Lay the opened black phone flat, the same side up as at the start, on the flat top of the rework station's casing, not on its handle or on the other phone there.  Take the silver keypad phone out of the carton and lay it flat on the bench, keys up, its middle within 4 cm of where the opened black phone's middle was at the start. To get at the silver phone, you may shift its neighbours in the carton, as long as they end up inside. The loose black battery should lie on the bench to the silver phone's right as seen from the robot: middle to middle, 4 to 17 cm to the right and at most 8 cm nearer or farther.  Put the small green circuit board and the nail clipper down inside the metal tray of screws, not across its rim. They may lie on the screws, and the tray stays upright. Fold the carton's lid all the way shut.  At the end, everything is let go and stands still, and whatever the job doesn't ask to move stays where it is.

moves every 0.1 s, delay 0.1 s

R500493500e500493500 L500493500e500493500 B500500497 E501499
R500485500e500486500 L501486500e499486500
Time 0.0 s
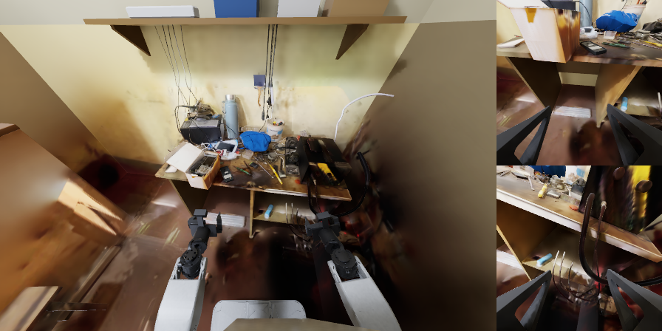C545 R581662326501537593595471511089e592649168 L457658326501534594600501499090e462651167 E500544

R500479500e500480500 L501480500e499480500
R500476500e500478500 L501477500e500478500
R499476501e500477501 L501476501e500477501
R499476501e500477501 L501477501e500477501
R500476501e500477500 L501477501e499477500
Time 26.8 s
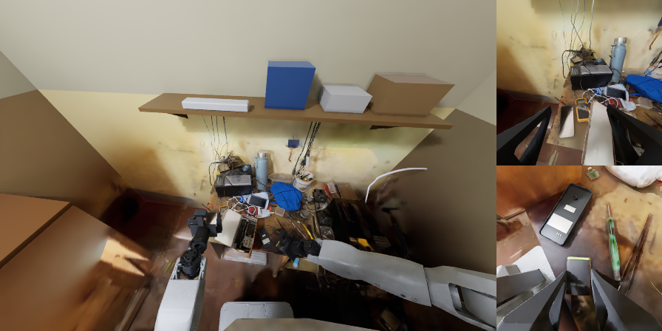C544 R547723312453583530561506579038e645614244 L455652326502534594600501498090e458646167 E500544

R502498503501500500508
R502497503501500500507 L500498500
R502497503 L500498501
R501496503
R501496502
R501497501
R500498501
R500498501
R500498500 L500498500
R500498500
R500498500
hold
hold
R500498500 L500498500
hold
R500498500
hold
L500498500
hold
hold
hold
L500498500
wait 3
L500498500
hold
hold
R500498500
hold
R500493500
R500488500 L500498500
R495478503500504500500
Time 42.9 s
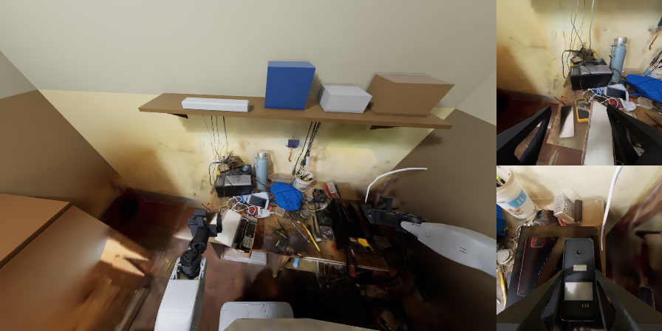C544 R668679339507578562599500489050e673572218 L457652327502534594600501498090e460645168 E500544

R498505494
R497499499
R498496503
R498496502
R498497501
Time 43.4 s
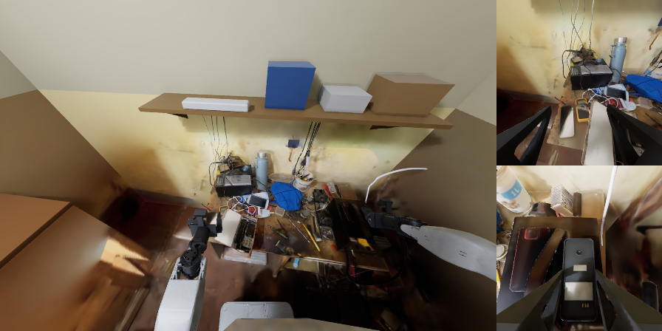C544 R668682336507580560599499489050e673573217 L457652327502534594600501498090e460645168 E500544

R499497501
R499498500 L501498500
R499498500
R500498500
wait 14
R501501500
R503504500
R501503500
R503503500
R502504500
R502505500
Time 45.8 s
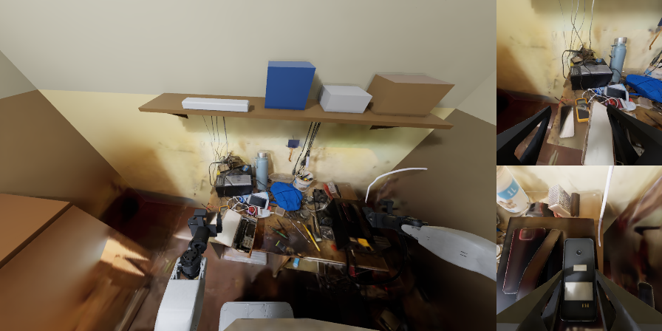C544 R670683336508580560599499489050e673574217 L457652327502534594600501498090e460645168 E500544

R502506500
R501506500
R499505500
R499505500
R499506500
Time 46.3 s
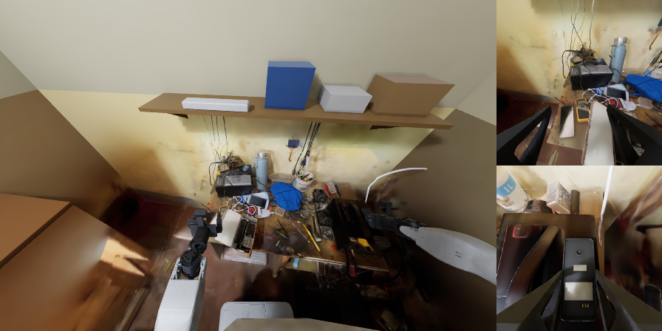C544 R671686336508580560599499489050e672577217 L457652327502534594600501498090e460645169 E500544

R499504500
R499503500 L499498500
R500504500
R500505500
R499507498
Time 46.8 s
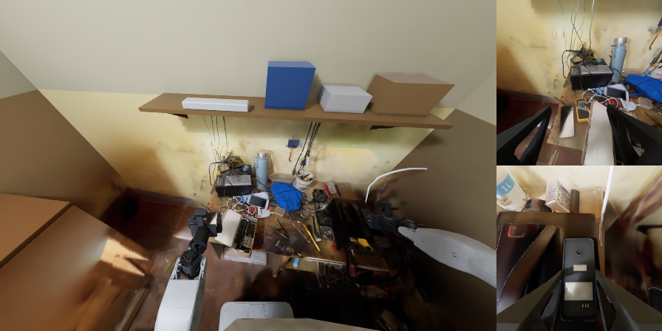C544 R671688337508579561599499489050e671579218 L457652327502534594600501498090e460645169 E500544

R500500500
R500500500500500500490
hold
R500501498
R500501498499500500514
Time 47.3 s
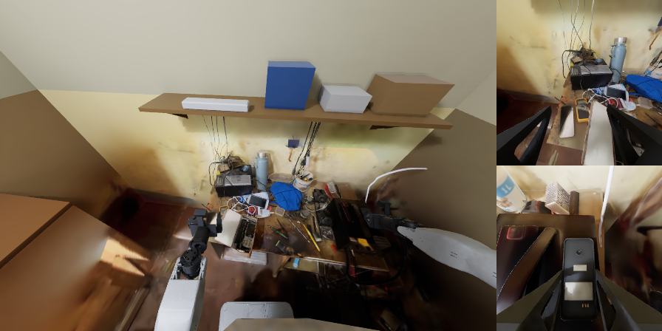C544 R671688338508578561599499489050e671579218 L457652327502534594600501498090e460645169 E500544

R499501498499500500514
R500500498500500500514
R498501498
R498500499
R498500499
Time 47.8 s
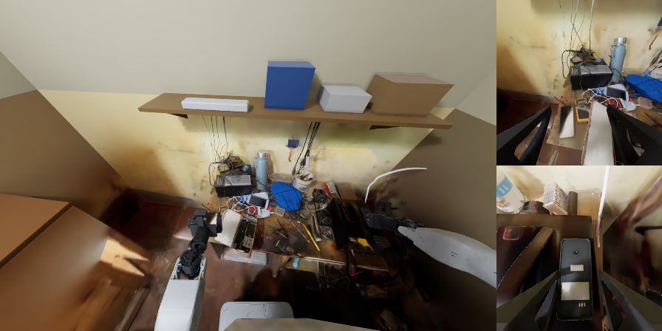C544 R670688338508578562599498489063e669580218 L455652326502534594600501498090e458646167 E500544

hold
L500498500
hold
hold
hold
hold
hold
hold
L501498500
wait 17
R500491500
R499484500
R500464497
R503446496
R488444492501494498500
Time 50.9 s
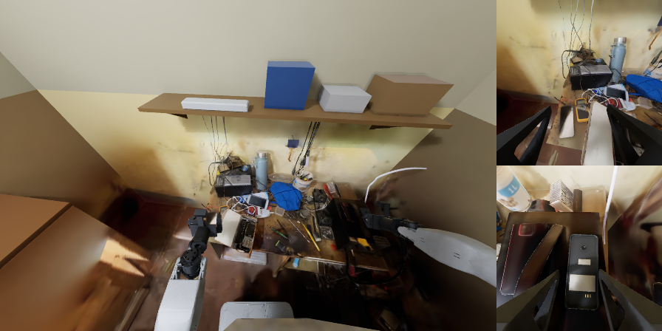C544 R665685335505580560599502489063e670576217 L455652326502534594600501498090e458646167 E500544

R468452490502489498500
R445471486502484500492
R434487482501482502492
R430497482501482503491
R432496487502481502500
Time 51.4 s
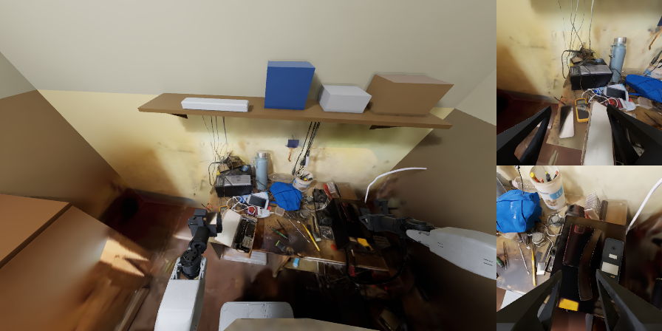C544 R639671326488579560599503516054e673561215 L455652326502534594600501498090e458646167 E500544

R431499498502479502494
R430506503502477503500
R435511509502479504495
R459506512502487503500
R465506515502487502500e488540504
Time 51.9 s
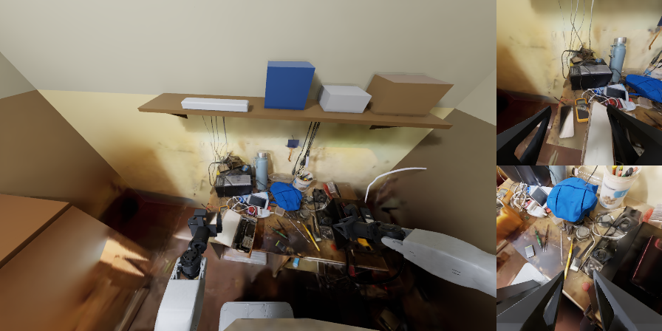C544 R608677324464577552587508549046e671574216 L455652326502534594600501498090e458646167 E500544

R474504512502489501500e489531503
R467508515503487502500
R469511507501488502500
R462511511501487502500
R473503514502489501500
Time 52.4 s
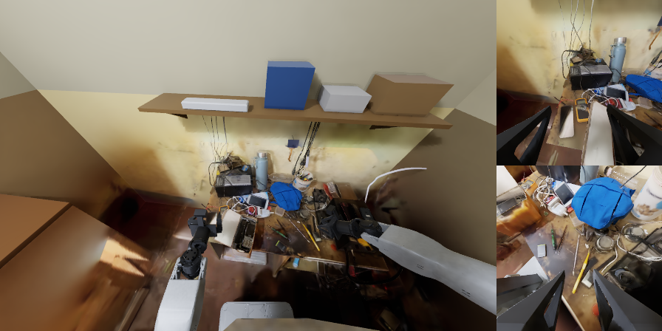C544 R589686325448576540570511570045e664593220 L455652326502534594600501498090e458646167 E500544

R466501521504487502494
R475501518504490501494
R467507517503487502500
R473503514502489502500
R462506516502487503500
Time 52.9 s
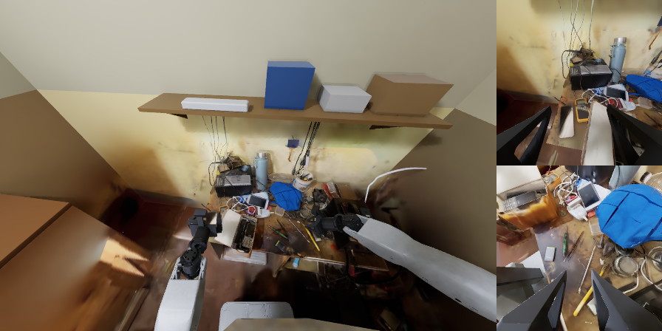C544 R574692329438574527553513584040e656606228 L455652326502534594600501498090e458646167 E500544

R474501518503490502500e480520517
R466504520504487502500e474524524
R474502518504490502500
R463510514502487502495
R473502515502490502495
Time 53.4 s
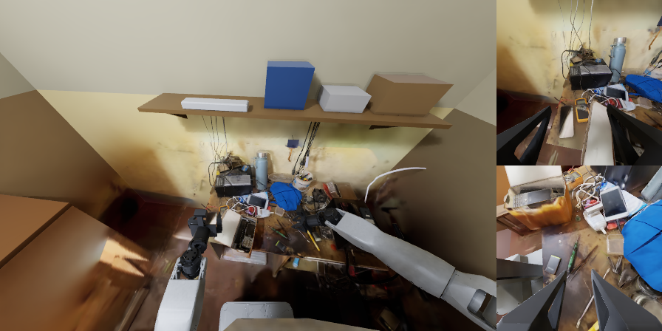C544 R559697332432571515533513593039e646616237 L455652326502534594600501498090e458646167 E500544

R468505520503489502500
R475500519504492502500
R468506520503492501500
R479504517502496501500
R470510516501494501500
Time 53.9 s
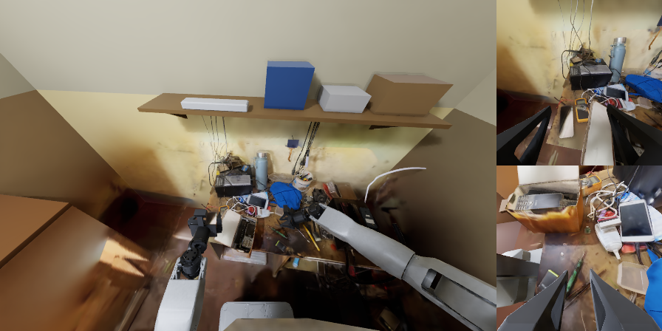C544 R543704337428570502516513598035e632624248 L455652326502534594600501498090e458646167 E500544

R479503514502496501500
R476510519e471511515
R465512523503500501500
R466518523
R462514519
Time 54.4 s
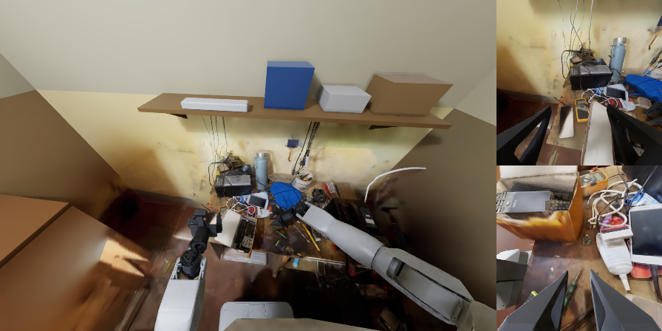C544 R530712341428569499511513599035e620630255 L455652326502534594600501498090e458646167 E500544

R474506516
R486501516
R496497512
R508497511
R509496509
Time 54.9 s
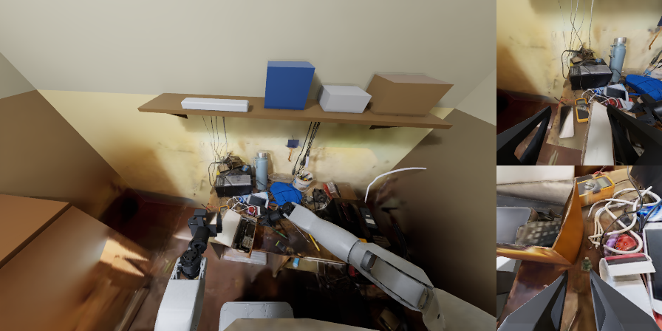C544 R516716344426567498509513599035e608634260 L455652326502534594600501498090e458646167 E500544

R508496508
R506496507
R503496504
R501497502
R500498501
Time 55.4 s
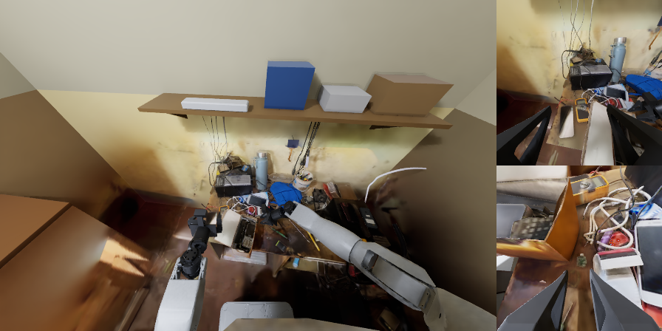C544 R518715346427568500510511599035e608634260 L455652326502534594600501498090e458646167 E500544

hold
hold
R500498500
hold
R500498500
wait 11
R500498500
R497499500
R494501500
R492502501
R492502501
R490501500
R489500499
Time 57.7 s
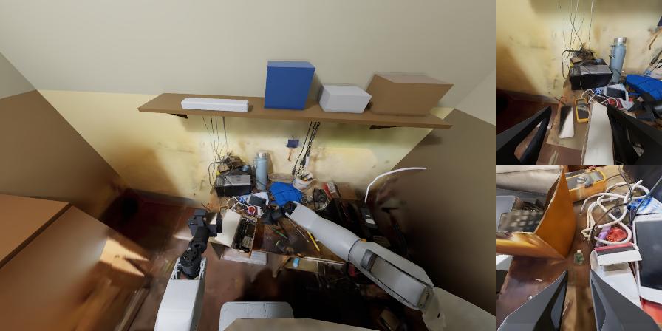C544 R519717347427569501511511599035e607634261 L455652326502534594600501498090e458646167 E500544

R489501500
R492501501
R491501501500499500495
R491501500500499500495
R491501500
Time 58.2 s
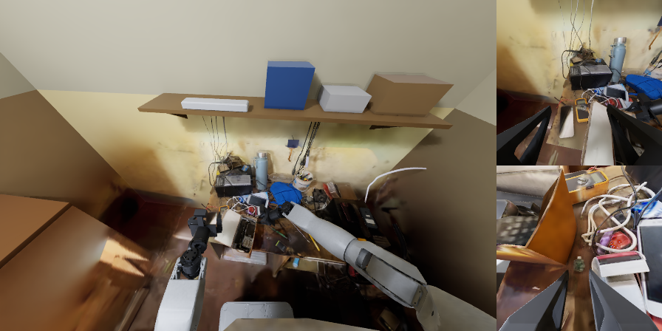C544 R516719347427569500511511599031e605635261 L455652326502534594600501498090e458646167 E500544

R493503499
R495505499
R497504500
R497504500
R497504500
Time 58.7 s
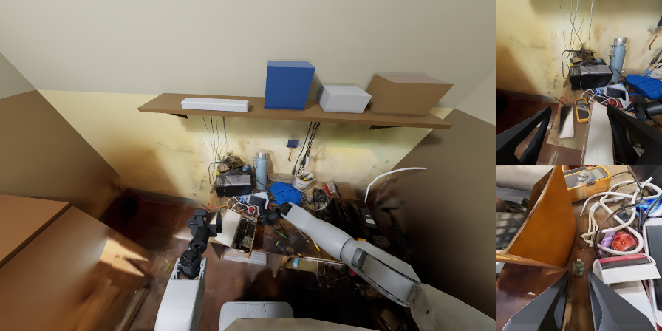C544 R514721347427569500511511599030e602635262 L455652326502534594600501498090e458646167 E500544

R497505499
R497505499
R497505499
R497507499
R500500500
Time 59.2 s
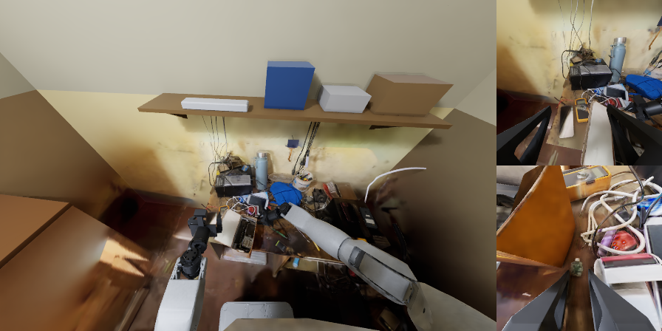C544 R514722348426568500510511599030e600635263 L455652326502534594600501498090e458646167 E500544

R500500500500500500500
hold
hold
hold
hold
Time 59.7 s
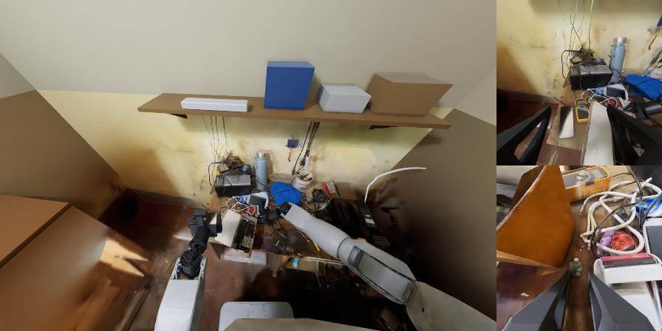C544 R514722348426567500509510599029e600635263 L455652326502534594600501498090e458646167 E500544

R497500499
R494499500
R491498500
R492499500
R493499499
R494498498
R496501499
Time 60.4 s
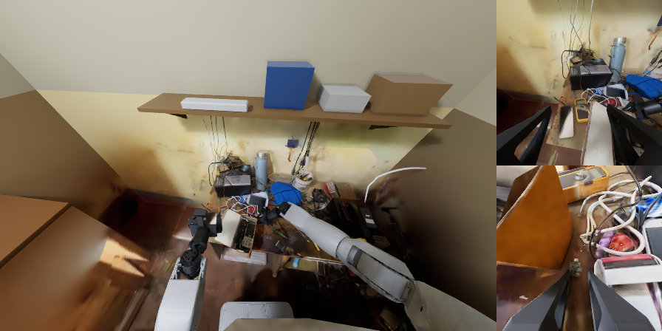C544 R513722349426568500510511599029e599635264 L455652326502534594600501498090e458646167 E500544

R497504498
R497504498
R497504498500500500494
R497503498500500499494
R497504497500500499489
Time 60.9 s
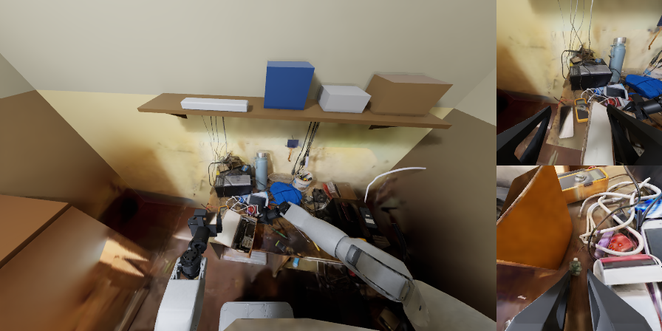C544 R516724349426567500509511599025e601637264 L457654326502534594600501498090e461648167 E500544

R497503495500500499489
R497503496500500499489
R498504497501501499492
R498504497500501499494
R499504498500501499495
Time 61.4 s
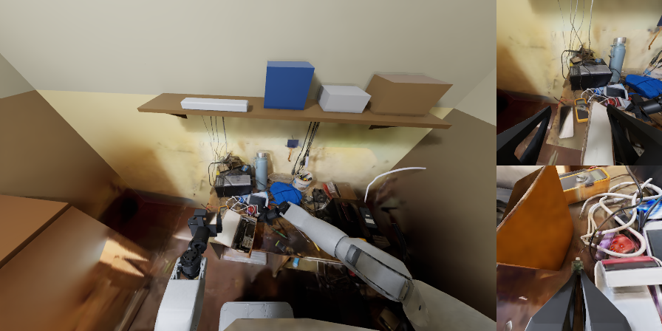C544 R515724349426567499509511599002e601637264 L457654326502534594600501498090e461648167 E500544

R500504498
R500503499
R500504499
R500504499
R500504499
R500504499
R500504499
R500504499
R500504499
R500504499
R500504499
R500504499
R500504499
R500504499
R500504499
R500504499
R500504499
R500504499
R501504498
R503504498
R505504496
R509504494
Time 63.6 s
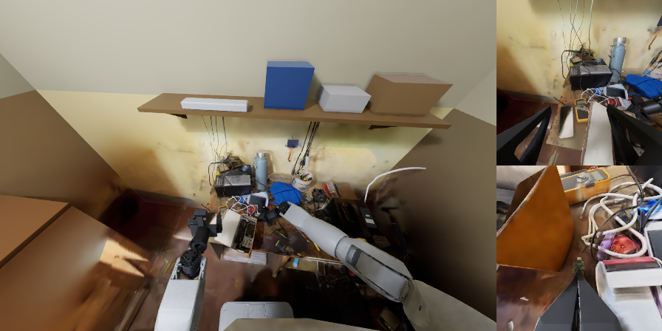C544 R515724349426567499509511599000e601637264 L457654326502534594600501498090e461648167 E500544

R510504493
R509503490
R510503489
R513503489
R513500491
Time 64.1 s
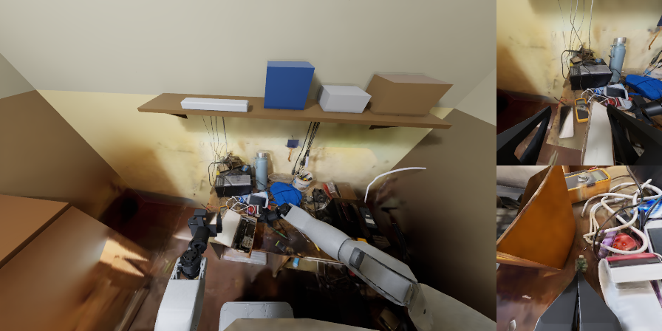C544 R516724347425566501510510599000e604637262 L457654326502534594600501498090e461648167 E500544

R513496492
R509490494499500499516
R504484498500500499516
R499485500500500500527
R497487502500500500517
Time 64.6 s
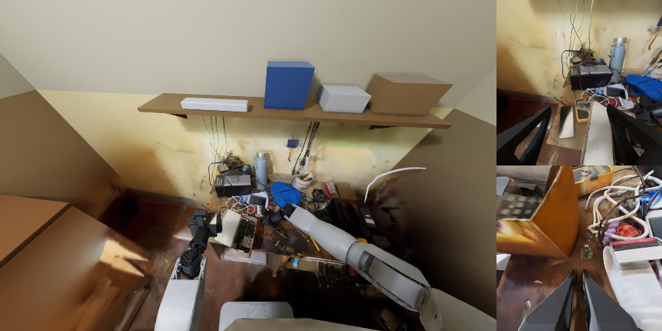C544 R521722344427568500511511599018e609637260 L457654326502534594600501498090e461648167 E500544

R497492502500500500515
R497493502500500501507
R498494501
R498495500
R499495500
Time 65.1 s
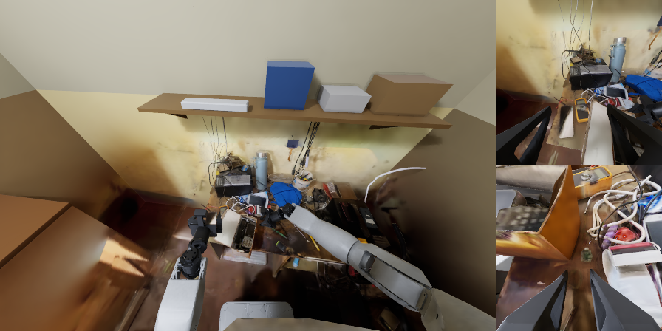C544 R520721344427569500511512599035e609636260 L457654326502534594600501498090e461648167 E500544

R498496501
R498496501
R498496500
R500496500
R500497500
R500498500
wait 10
R499498500
R500498500
hold
hold
hold
hold
R497499501500502500495
R495499503501504499495
R490499505501508499483
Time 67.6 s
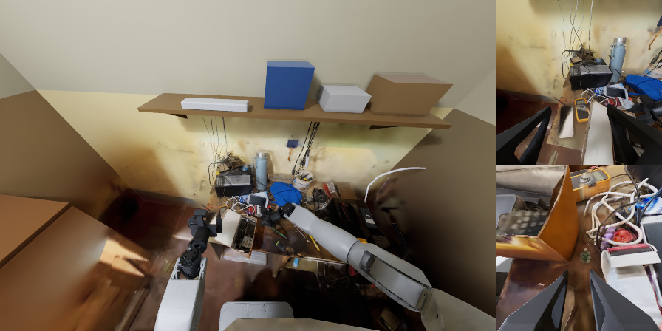C544 R520720347427569503514510598031e609637259 L457654326502534594600501498090e461648167 E500544

R485500504501510500486
R483503502500511500483
R480504500500511500490
R483505499500507501490
R488507499500503501500
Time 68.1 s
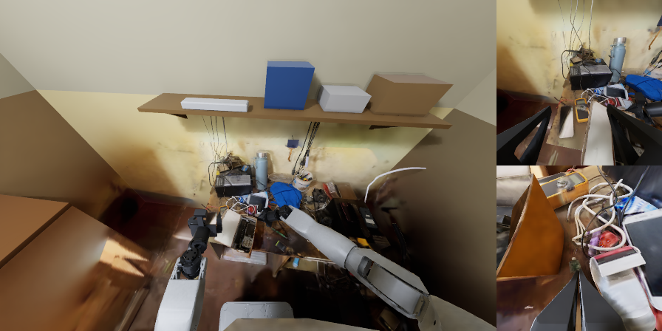C544 R514721349430569517532508595000e606640256 L457654326502534594600501498090e461648167 E500544

R494507500
R499508501
R501507500
R503508499
R507506497
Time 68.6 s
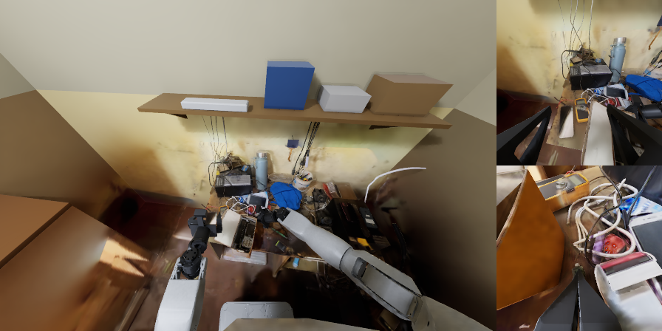C544 R512724350428568518532509594000e603641256 L457654326502534594600501498090e461648167 E500544

R511505495
R512504493
R511503492
R514504493
R515504494
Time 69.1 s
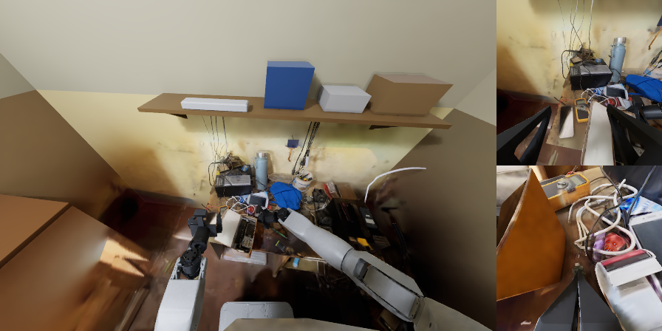C544 R514723349428567518532508594000e605641255 L457654326502534594600501498090e461648167 E500544

R515504494
R515504493
R514502493
R513501493
R509497494
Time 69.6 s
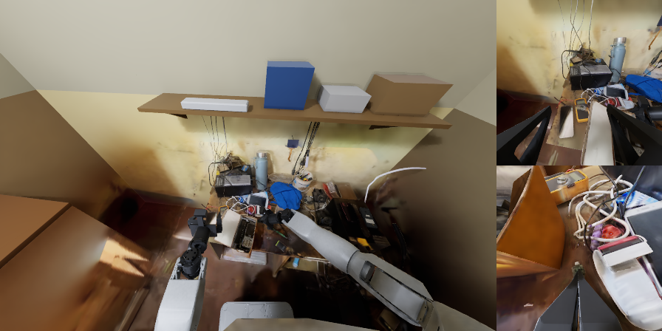C544 R518723348428567519532508594000e608640253 L457654326502534594600501498090e461648167 E500544

R505492496
R507488497498496497514
R508485498498492497514
R510487501499489496530e506489513
R511487507500488495520
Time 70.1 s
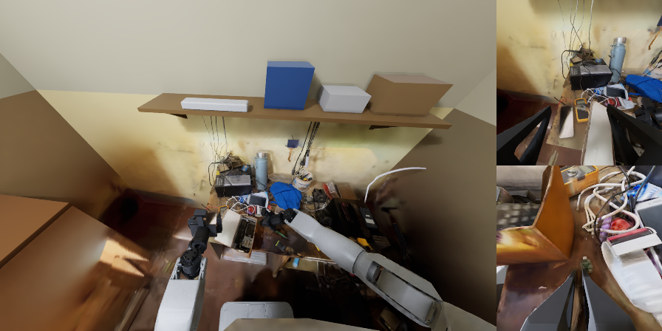C544 R522722343430570510525511596016e612638254 L457654326502534594600501498090e461648167 E500544

R507491506500491496516
R505495504500494498508
R503497502
R502501498
R501501497
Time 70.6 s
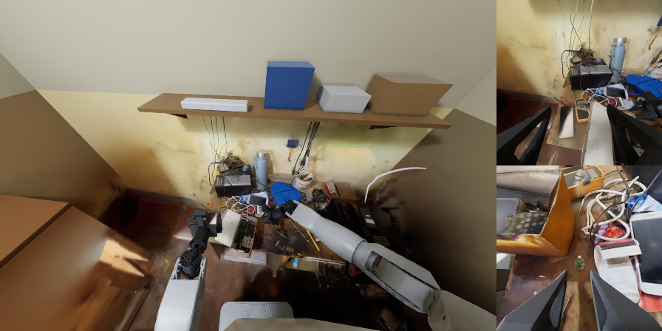C544 R524717346431573502514510598037e613635259 L457654326502534594600501498090e461648167 E500544

R501500498
R501500499
hold
hold
hold
hold
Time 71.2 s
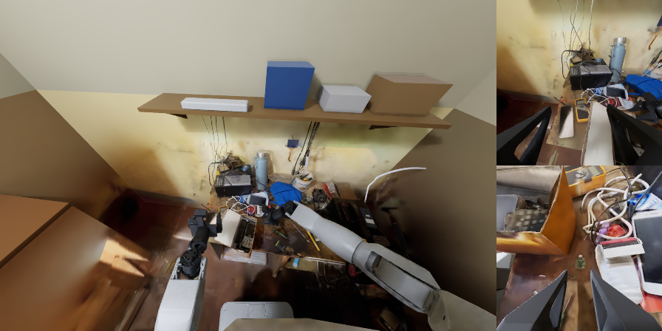C544 R524718346432573502514510599037e612635259 L457654326502534594600501498090e461648167 E500544

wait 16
R498499500
R495500500500501500500
R492501500
R492501500500502500500
R493501501
R491500500500502500500
R490500501
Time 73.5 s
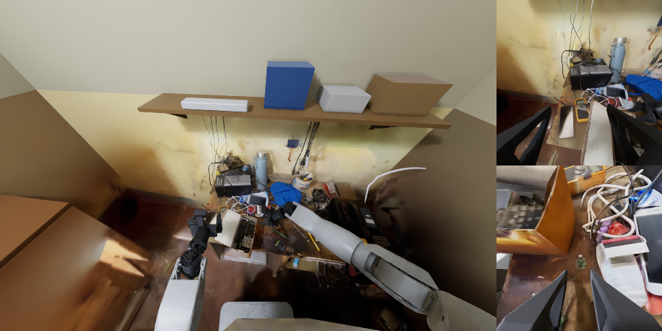C544 R523719346432573503516510598037e612636259 L457654326502534594600501498090e461648167 E500544

R491500501500502500500
R491501501
R491501500500502500500
R493501501
R495503500
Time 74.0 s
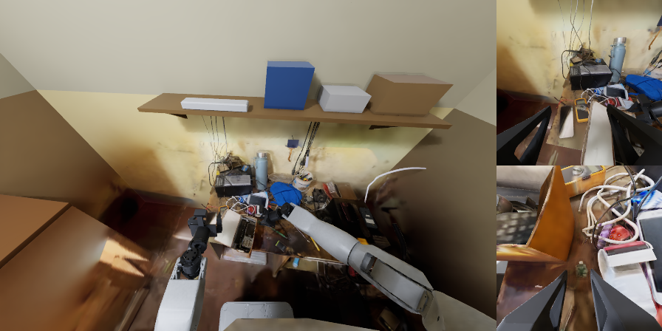C544 R519721346432573505518510598037e609637259 L457654326502534594600501498090e461648167 E500544

R497504501
R498503502
R498503502
R497504501
R497504501
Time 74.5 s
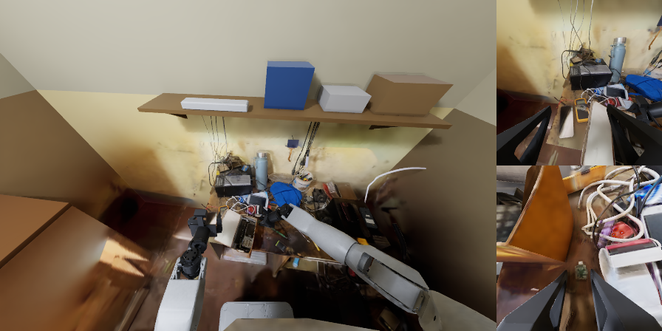C544 R519724346433574505519510598037e607638259 L457654326502534594600501498090e461648167 E500544

R497503501
R497504501
R500500500
R500500500500500500500
hold
